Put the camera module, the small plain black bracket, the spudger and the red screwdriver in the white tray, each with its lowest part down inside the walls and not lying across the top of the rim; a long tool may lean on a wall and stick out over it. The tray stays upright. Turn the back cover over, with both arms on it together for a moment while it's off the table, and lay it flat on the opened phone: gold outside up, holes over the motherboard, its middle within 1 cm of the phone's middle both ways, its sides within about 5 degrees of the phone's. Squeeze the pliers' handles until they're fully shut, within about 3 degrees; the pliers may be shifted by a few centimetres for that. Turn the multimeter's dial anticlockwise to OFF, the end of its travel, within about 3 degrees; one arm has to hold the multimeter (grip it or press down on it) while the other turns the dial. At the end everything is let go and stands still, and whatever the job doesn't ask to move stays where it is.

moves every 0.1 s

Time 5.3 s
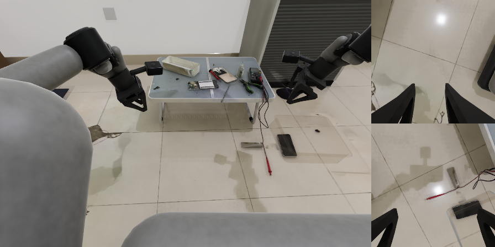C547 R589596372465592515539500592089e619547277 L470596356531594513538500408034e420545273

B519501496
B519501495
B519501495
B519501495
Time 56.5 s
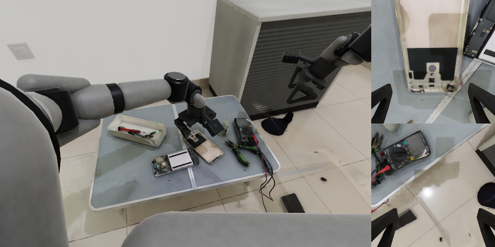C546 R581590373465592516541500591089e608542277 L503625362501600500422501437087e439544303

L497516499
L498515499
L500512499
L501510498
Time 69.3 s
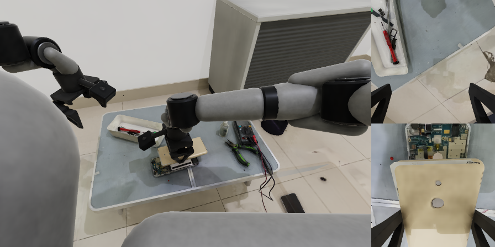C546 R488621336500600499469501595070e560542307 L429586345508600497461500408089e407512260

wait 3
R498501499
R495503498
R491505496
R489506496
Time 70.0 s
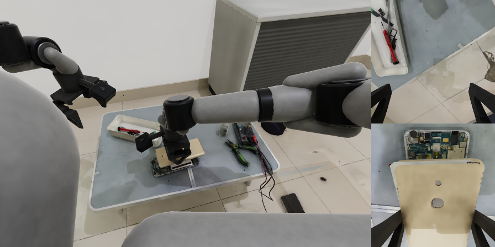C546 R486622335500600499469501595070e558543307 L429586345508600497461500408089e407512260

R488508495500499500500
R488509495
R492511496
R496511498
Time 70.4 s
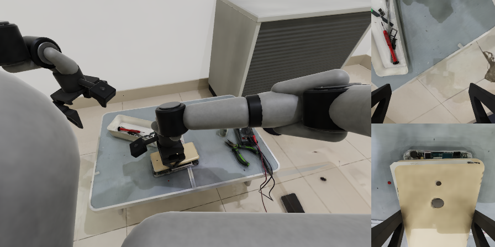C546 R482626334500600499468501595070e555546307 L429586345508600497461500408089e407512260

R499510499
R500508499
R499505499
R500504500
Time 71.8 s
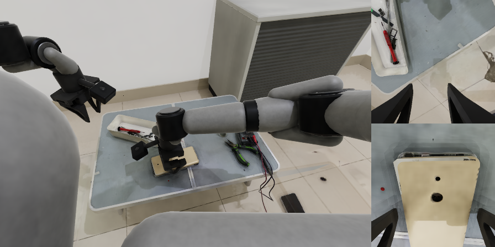C546 R482629334500600499468501595089e554548307 L429586345508600497461500408037e407512260

R500491500
R500483500
R508471500
R515463502
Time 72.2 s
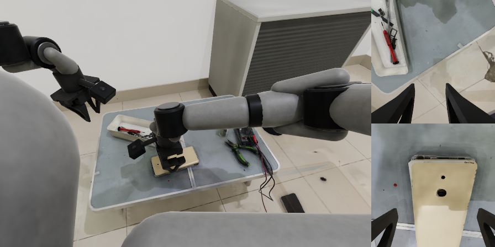C546 R482622332499600499466501594089e557544307 L429586345508600497461500408035e407512261

R536459508 L513504499500503500500
R551458509 L525508499500506500500
R561459510500503500500 L543514498501511501500
R561459511501504501500 L554517500501514501500
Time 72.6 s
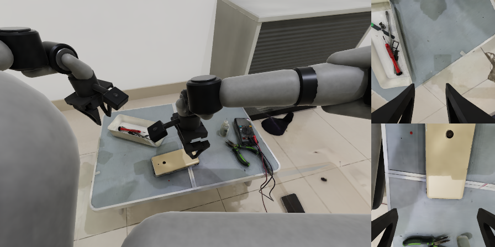C546 R500607334499600499467500594089e574531302 L439590344506600497453500412035e407514263

R564467510502509505500 L563519499501515500500
R567473510503513509500 L564520499501515500500
R571482511504518513500 L566521498501516500500
R573490508503521515500 L566521498501516500500
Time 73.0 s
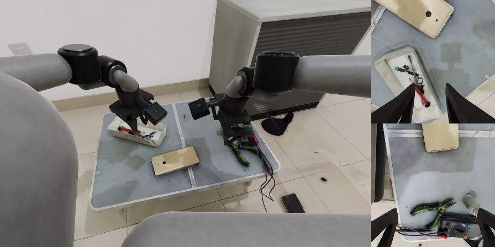C546 R523596338484598507484491598089e596524285 L463598344505600498437501423035e410523274

R573493507503522516500 L567521497501516500500
R573493506503522516500 L567520497501517500500
R573492505504522516500 L567519497501517500500
R574492505504522516500 L566519497500516500500
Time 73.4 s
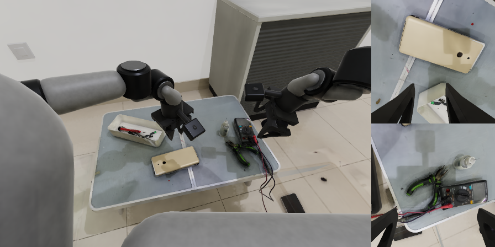C546 R549592341463591520515484598089e611518262 L489606342504600499421502439035e418535287

R574491506504522516500 L565521498500515501500
R575490508504522516500 L566521498501515501500
R568489508504520514500 L567519497501516500500
R559490507504518512500 L566518497501516500500e549514530
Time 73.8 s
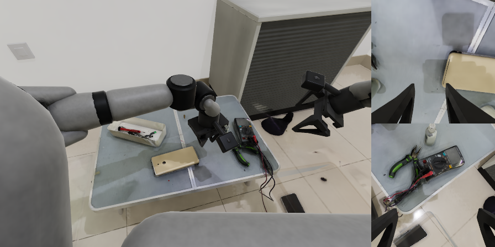C546 R575588344452580538544485588089e611508248 L513615341501600498410501455035e433546299

R544492504503514510500 L560517498501515500500e549507526
R535494503502511508500 L555512499502514500500
R524497501501508506500 L544506503503510500500
R517498500501506504500 L535506500501509500500
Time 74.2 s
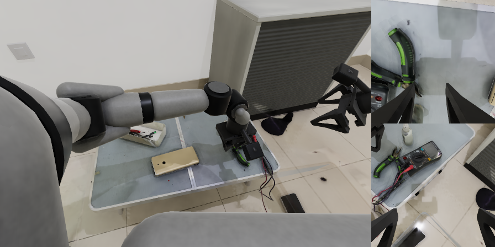C546 R587585346450573547557486581089e610506245 L533620341501600500404501470035e449549306

R510499499500503503500 L524507498500507500500e523497507
R508499500500502502500 L516506498500504500500e517494506
R505499500 L511501500
R501498500 L509498502
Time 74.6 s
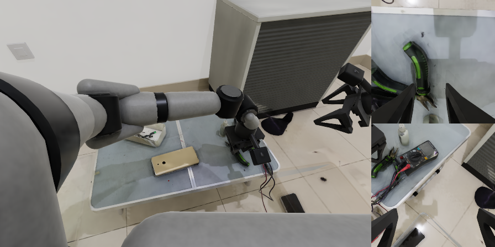C546 R589585346450572549559486580089e610506245 L538623340499600500403499475035e455549307

L505499501
hold
hold
hold
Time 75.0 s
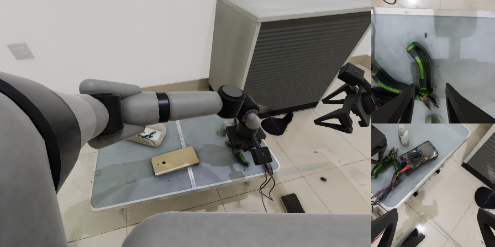C546 R589585346450572549559487580089e610506245 L538623340500600500403500475035e456549308

hold
hold
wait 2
L501503501
L502506501
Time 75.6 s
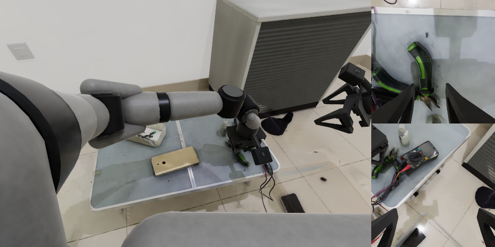C546 R590585346450572549559487580089e610506245 L539623340500600500403500475035e456550308

L504510501
L505513501
L504514500e509501501
L502513499e507500501
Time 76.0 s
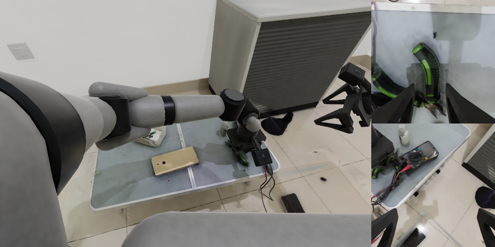C546 R590585346450572549559487580089e610506245 L540628341500600500403501475035e459551308

L500511499
L501508500
L501506498
L500506498
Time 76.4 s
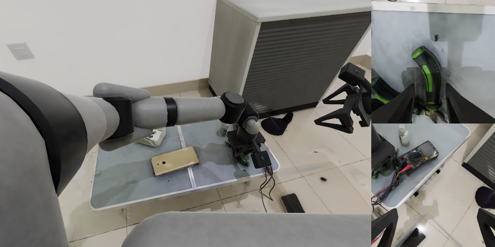C546 R590585346450572549559487580089e610506245 L541630341501600500403501475035e460551308

L499504498
L499504498
L499503498
L499502498
L499502499
L499502499
L499502499
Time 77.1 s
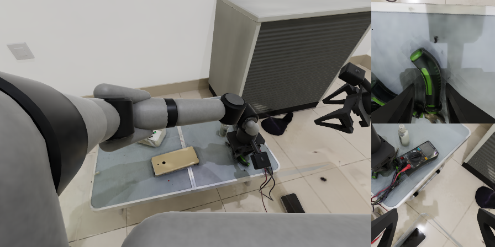C546 R590585346450572549559487579089e610506245 L541631341501600500403500475035e460552308

hold
hold
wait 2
L500500500500500500492
L500500500500500500492
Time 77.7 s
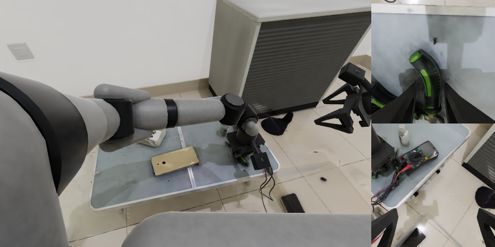C546 R590585346450572549559487579089e610506245 L541631341500600500403500475029e460552308

L500500500500500500485
L500500500500500500485
L500500500500500500487
L500500500500500500489
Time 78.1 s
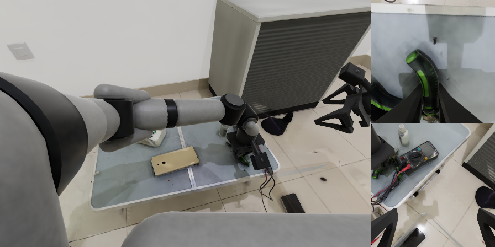C546 R590585346450572549559487579089e610506245 L541631341500600500403500475017e460552308

L500500500500500500493
L500500500500500500493
L500500500500500500493
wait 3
L499499497
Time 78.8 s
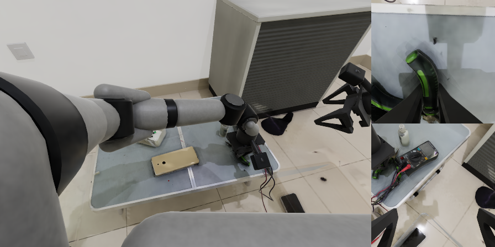C546 R590585346450572549559487579089e610506245 L541631341500600500403500475017e460552308

L497499493
L494500489
L494499487
L492499488
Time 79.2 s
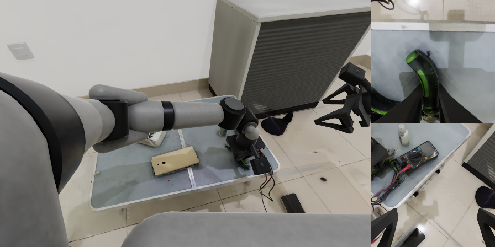C546 R590585346450572549559487579089e610506245 L540631337501600501403501476017e458552307

L492499488
L493499490
L495498492
L496498494
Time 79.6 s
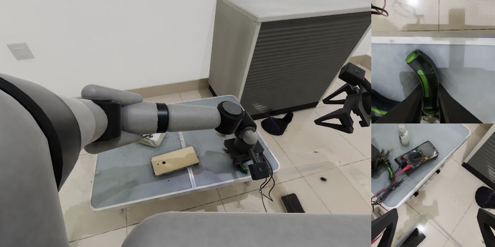C546 R590585346450572549559487579089e610506245 L538631334501600501403501476017e455551306

L497498495
L498498497
L498498498
L499498499
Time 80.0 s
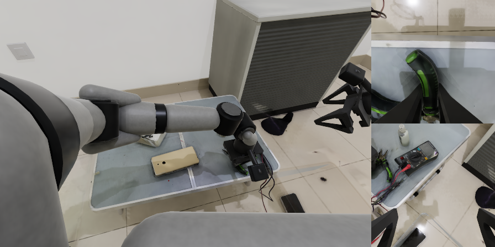C546 R590585346450572549559487579089e610506245 L537631333500600501403501476017e454551306

L499498499
L500498499
L500498499
hold
L500491500500500500540
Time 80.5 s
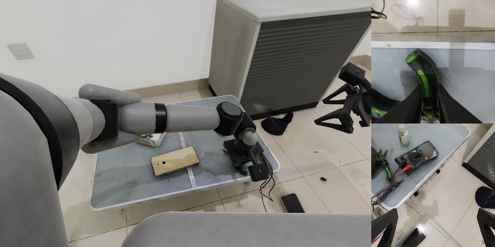C546 R590585346450572549559487579089e610506245 L537631332501600500403501476017e454551306

L500483500500500500540
L500475501501497501540
L501470503502494501540
L503478505504486502530
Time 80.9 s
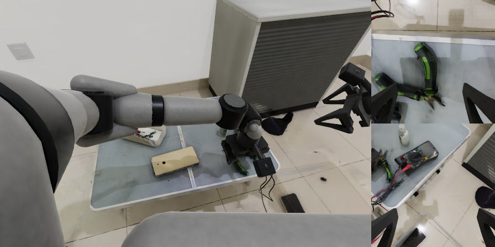C546 R590585346450572549559487579089e610506245 L537622332500600502405500469081e453547307

L505489506506480503515
L506496505507477504500e519493505
L510497501507479504500e525492506
L511493504507481504500
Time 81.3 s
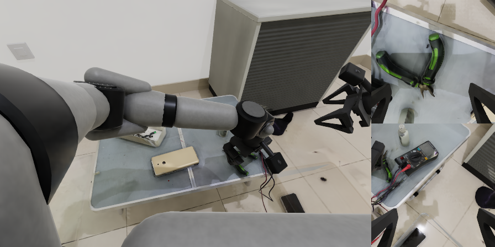C546 R590585346450572549559487579089e610506245 L539620334492599510419500441089e458544308

L510494504506482503500
L504503502503488502500
L503509502502494501500e513497501
L500510503e509496501
